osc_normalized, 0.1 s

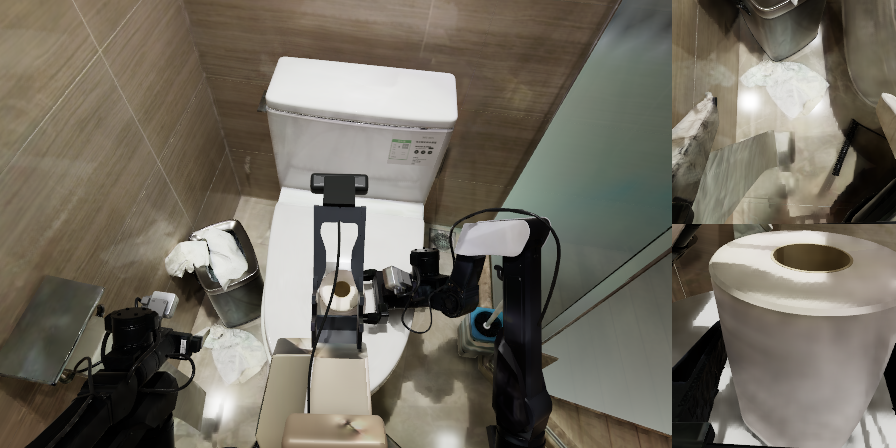R 210 -23 52, -6 100 -3, 100 6 -1, 84. L 136 316 48, 65 -4 -76, -11 -99 -4, 95. Camera -140 6 864, 55 0 -83, 2 -100 1

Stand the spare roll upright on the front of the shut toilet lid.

[-0.003, 0.002, 0.007, 0.011, 0.007, 0.012, -0.54, 0.000, 0.000, 0.000, 0.000, 0.000, 0.000, -1.00]
